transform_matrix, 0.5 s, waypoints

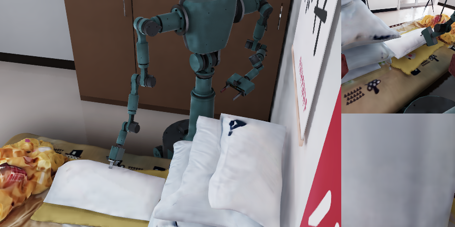R 132 -698 118, 39 -56 -73, -57 48 -67, 80. L 276 18 500, 13 -94 -32, -98 -16 8, 86. Base. Head -25 43. Camera 1670 -1205 1610, -71 42 -56, 51 86 0
right matrix: -0.725 -0.571 0.386 0.132 -0.675 0.478 -0.562 -0.698 0.137 -0.668 -0.731 0.118; gripper: 0.080
left matrix: 0.128 -0.983 0.131 0.276 -0.302 -0.165 -0.939 0.018 0.945 0.080 -0.318 0.500; gripper: 0.086
base: 0.000 0.000 0.000
head: -0.437 0.750

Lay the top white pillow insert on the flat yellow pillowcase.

right matrix: -0.725 -0.585 0.363 0.128 -0.675 0.501 -0.541 -0.694 0.134 -0.637 -0.759 0.109
left matrix: 0.128 -0.983 0.132 0.276 -0.301 -0.165 -0.939 0.018 0.945 0.080 -0.317 0.500
